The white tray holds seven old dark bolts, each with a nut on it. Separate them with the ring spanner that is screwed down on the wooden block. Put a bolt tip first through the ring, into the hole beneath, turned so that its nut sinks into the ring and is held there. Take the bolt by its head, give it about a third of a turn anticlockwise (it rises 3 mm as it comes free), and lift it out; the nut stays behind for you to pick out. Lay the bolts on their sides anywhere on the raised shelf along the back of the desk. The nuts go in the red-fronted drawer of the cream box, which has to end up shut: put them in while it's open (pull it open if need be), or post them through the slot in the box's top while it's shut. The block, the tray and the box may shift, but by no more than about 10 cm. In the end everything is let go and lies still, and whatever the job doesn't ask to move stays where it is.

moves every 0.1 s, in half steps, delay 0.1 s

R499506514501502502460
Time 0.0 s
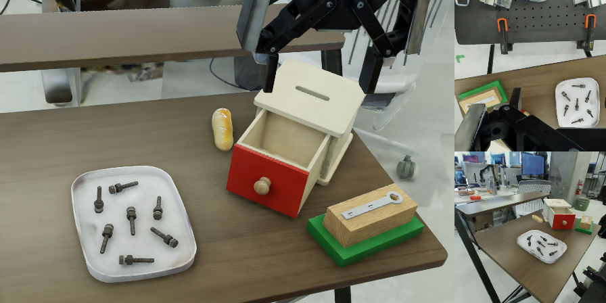C539 R532583373502600495401501484089e555496260

R495514528502504503460
R493530552506510503460
R489542575509514504460
R492538564506514503460
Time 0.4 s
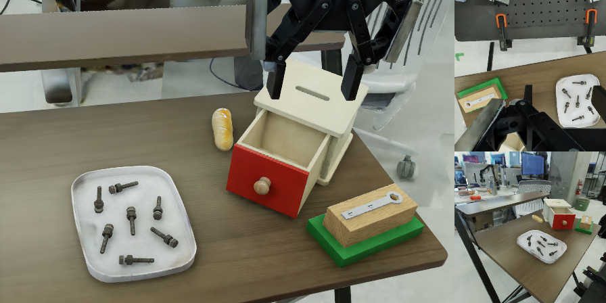C539 R531585377502600497401501485062e555496263

R493544568506516503460
R494546575509518504460
R492552583513520502462
R494540563508516502472
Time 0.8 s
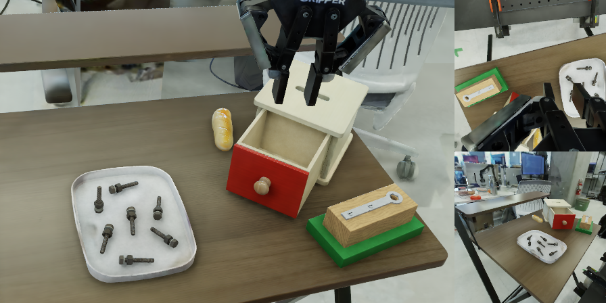C539 R530593387500600502400501493019e553494272

R494544563510518501482
R494548570512520500491
R493556577514522501500
R496546562511518499500
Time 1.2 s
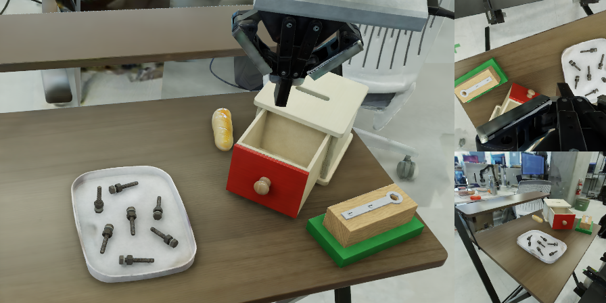C539 R528599395500600506400500500000e551493280

R497552564511518499500
R499556567514520497500
R498562574516522496500
R501550559511516496500
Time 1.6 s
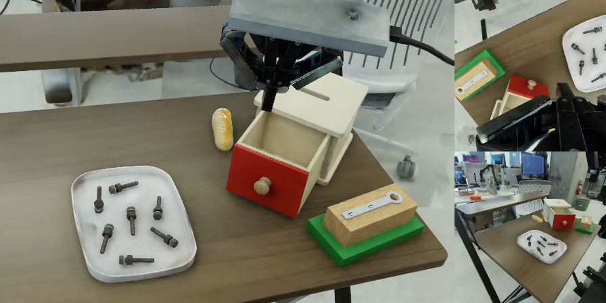C539 R527608404500599513401499511000e549493290

R500556557511516496500
R500560562513518495500
R500568569516522496500
R499556556512518498500
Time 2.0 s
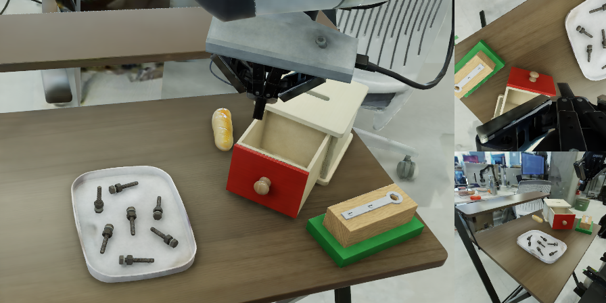C539 R527616411503598517402500518000e547494299

R498562554512516498500
R499566556512518498500
R499574560514520497500
R500560548511516499500
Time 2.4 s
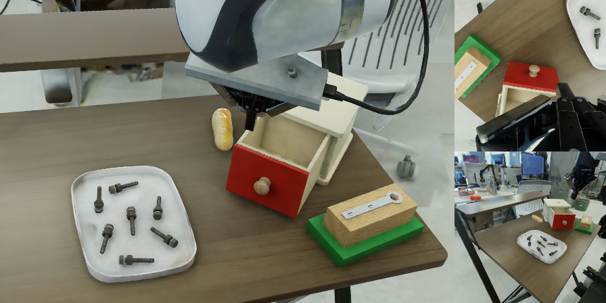C539 R526625417507597522404501526000e545496310

R503566546511516499500
R506572547512516498500
R505570545511516496500
R502578540511514496500
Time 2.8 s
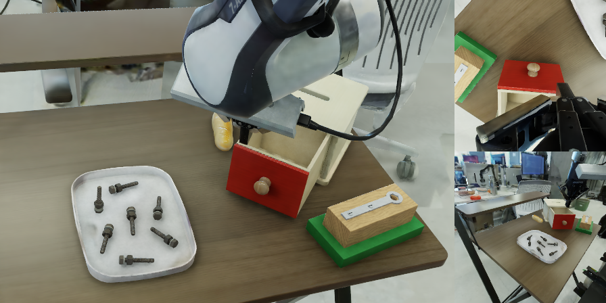C539 R527637423511596526406501535000e544501321

R498574538510512497500
R498566533510510497500
R500556528508508498500
R499544523506506499500
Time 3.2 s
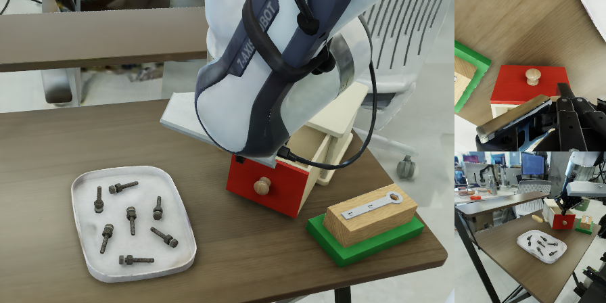C539 R527646427514595528408501540000e541506329

R499534519505504502500
R500526516
R501518513
R501516511
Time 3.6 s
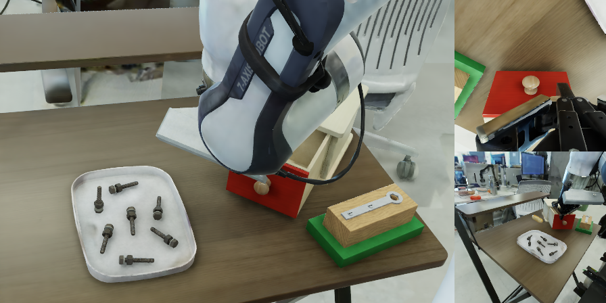C539 R527652428514595529409501542000e539510334

R500514509
R500516509
R499518510
R498514508
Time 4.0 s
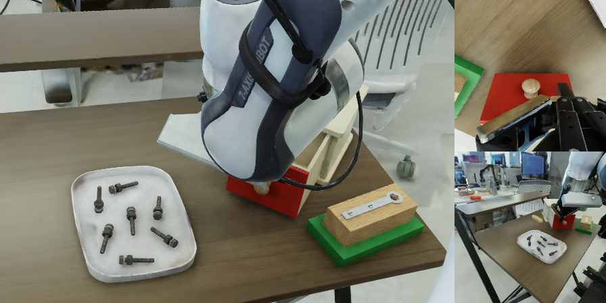C539 R528655429514595529409501542000e538511336

R499508507
R499502507
R498498505
R498496505
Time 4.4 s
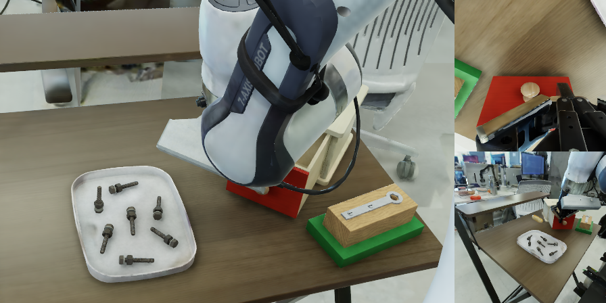C539 R527657429514595529409501542000e537513337

R499496503
hold
hold
hold
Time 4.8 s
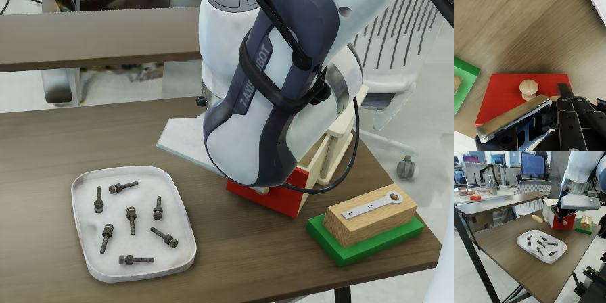C539 R527656430514594531409500542000e537513337

hold
hold
R504500507502500499500
R509500516503500498500
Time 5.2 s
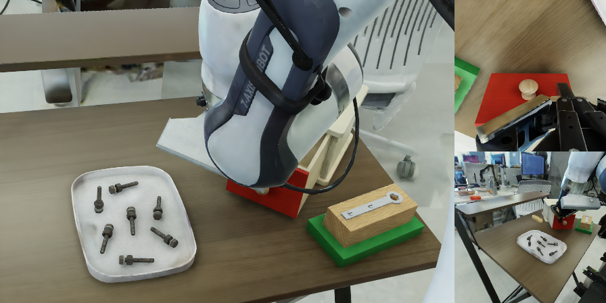C539 R527656430514594531409500542000e536513337

R515500531507500496500
R516502541509500495500
R520502555509500495500
R521504562510500494500
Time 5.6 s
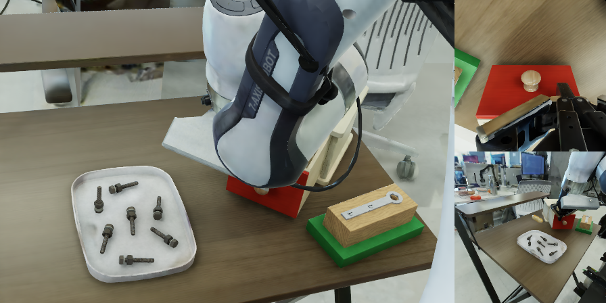C539 R530656433516593534409500542000e536514338

R524504571512500493500
R527504577512500493500
R528504578512500493500
R526504575512500493500
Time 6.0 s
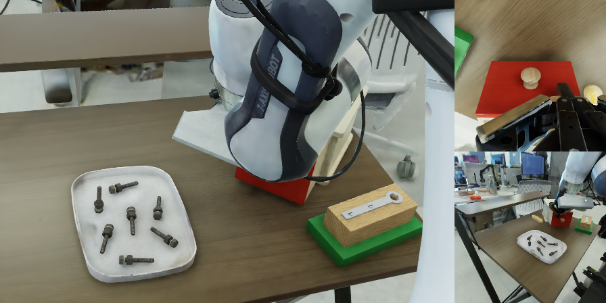C539 R534656442518590539409500542000e533517341

R519506558510500494500
R515506551509500495500
R512504546507500496500
R509502541507500496500
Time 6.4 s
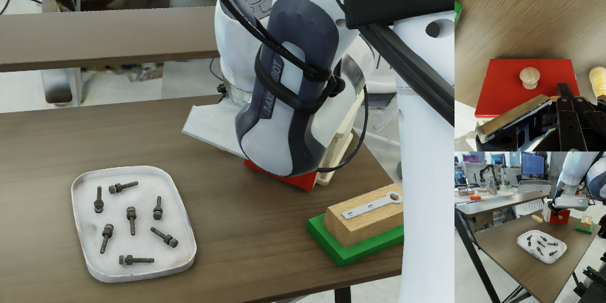C539 R537656450521588543409500542000e531522345

R510502538507500496500
R509502532505500497500
R508502526
R507502524503500498500
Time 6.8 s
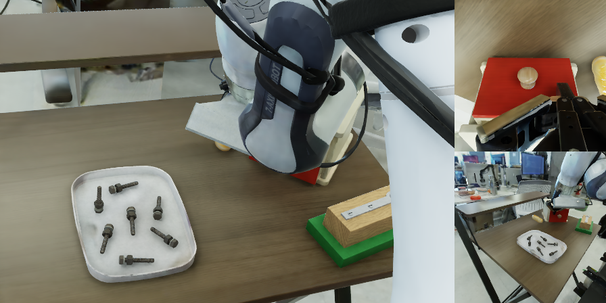C539 R538656454522586545409500542000e530524346

R508502523
R507502521
R506502519503500498500
R507502517
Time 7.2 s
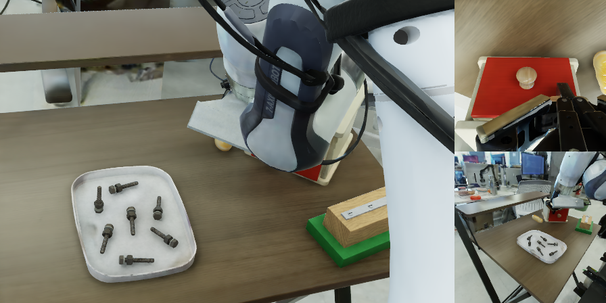C539 R539656456522586546409501542000e530525347

R507502517
R505502513
R504500511
R503500510
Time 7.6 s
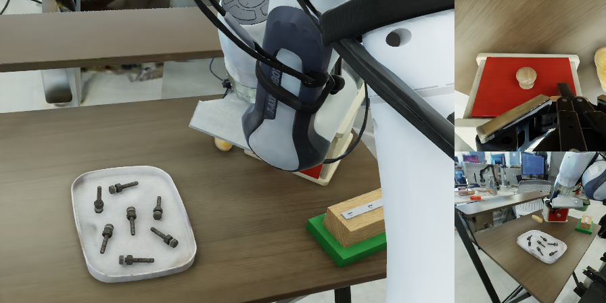C539 R540656457522585547409501542000e529526348

R502500508
R504502507
R503502505
R503502505
R503502505
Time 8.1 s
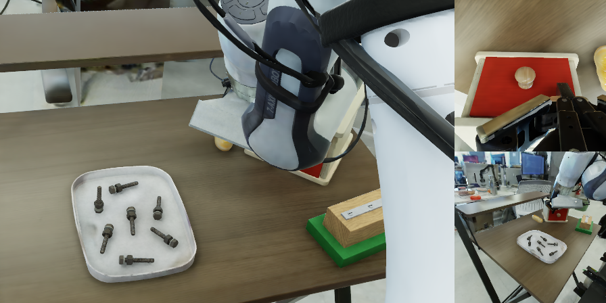C539 R539656458523585548409501542000e529526348

R504500503
hold
hold
hold
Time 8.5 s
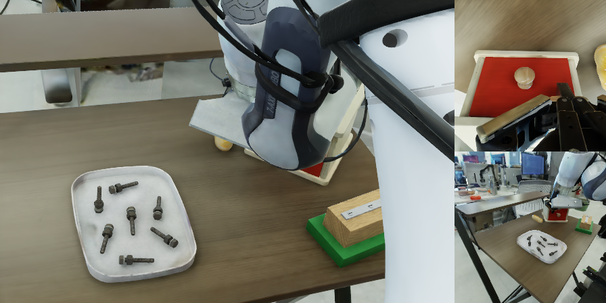C539 R540656459523585548409501542000e529526348

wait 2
R501502502
R504502503
R505502504
R506502506
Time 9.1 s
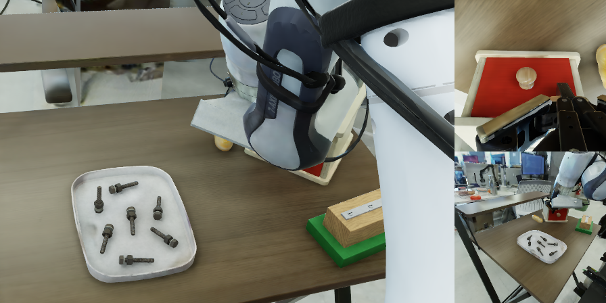C539 R540656459523585548409500542000e529526348

R504502507
R501502506
R500502504
R499502503
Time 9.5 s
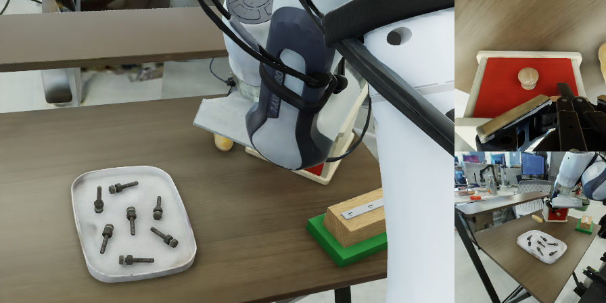C539 R541656459523585548410500543000e530527349

hold
hold
hold
hold
hold
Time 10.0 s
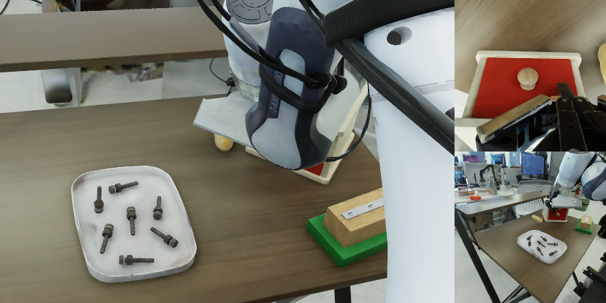C539 R541657459522585548409500542000e530527349

hold
hold
R495492487500500500524
R488484475500500500524
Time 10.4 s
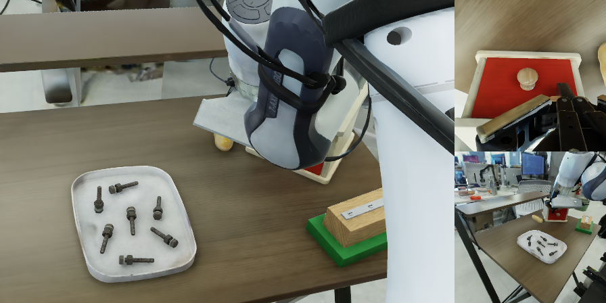C539 R541657459522585548409500542003e530527349

R480478461497504502521
R472474447491510505511
R462472432481520511500
R451470422472528516500
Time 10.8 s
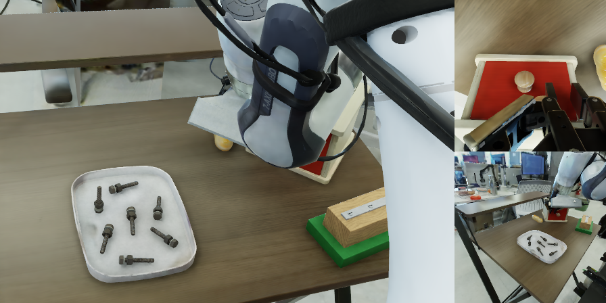C539 R539656458523586545410500545024e531525348

R449470421468530520500
R451472422467532523500
R454478427467532523500
R456486431468532525500
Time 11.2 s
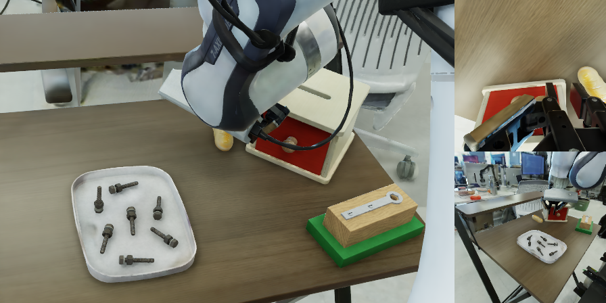C539 R530654449520594528419500559024e536520345

R457490439469534527500
R457492448470534528500
R458492455472534527500
R459494459475534528500
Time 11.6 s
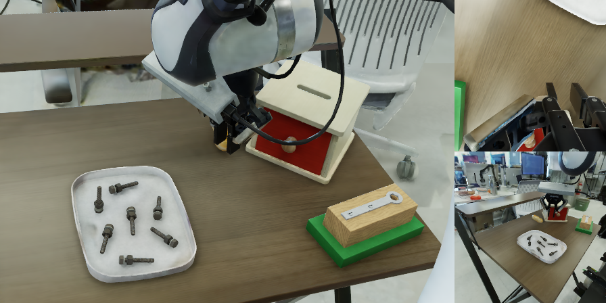C539 R522653441508599509430500572024e540518344

R458496462476536530500
R458500462476536530500
R457504465477536532500
R458508466479536532500
